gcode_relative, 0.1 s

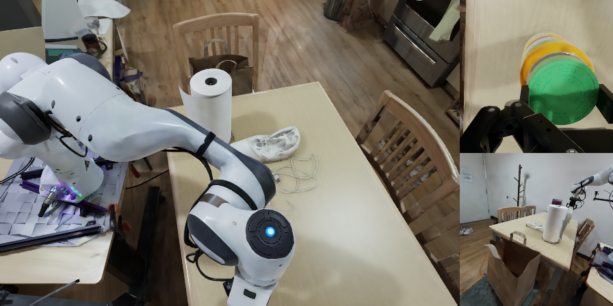R 600 -402 203, -1 -2 -100, 92 40 -2, 69. Camera 551 -534 938, -1 57 -82, 100 0 -1

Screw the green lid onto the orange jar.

G91 G1 X0.8 Y-1.2 Z-3.8 A0.0 B0.0 C0.0 S28.7
